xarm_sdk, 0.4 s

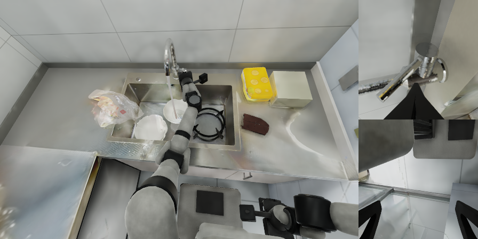R 46 -138 281, -36 6 -93, 93 -7 -37, 89. L 704 204 284, 88 30 -36, -34 -12 -93, 0. Camera 120 101 933, 43 14 -89, 10 -99 -10
right.set_servo_cartesian([46.5, -137.7, 281.4, -158.5, -1.7, 85.3])
right.set_gripper_position(840)
left.set_servo_cartesian([704.3, 204.1, 284.1, -111.1, -0.1, -71.5])
left.set_gripper_position(0)

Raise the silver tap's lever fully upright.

right.set_servo_cartesian([46.6, -137.8, 281.2, -158.6, -1.7, 85.3])
left.set_servo_cartesian([728.5, 201.5, 299.8, -110.2, -0.2, -76.3])
